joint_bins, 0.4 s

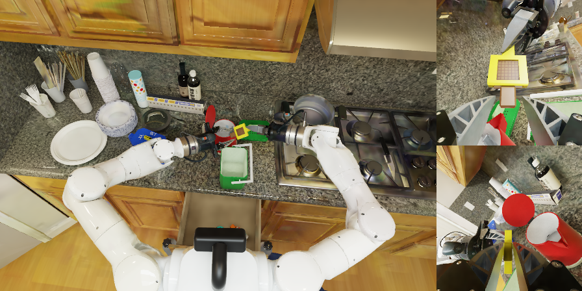R joints -3 -27 6 -81 118 46 29, 560 -111 252, 37 89 -28, 53 -45 -72, 9. L joints -25 -46 45 -95 -77 -26 -12, 549 -40 207, 42 -89 -16, -85 -33 -42, 34. Camera -104 6 1113, 55 1 -83, 3 -100 1

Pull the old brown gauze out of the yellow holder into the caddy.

128 128 128 128 128 128 128 0 129 127 128 128 128 127 128 110
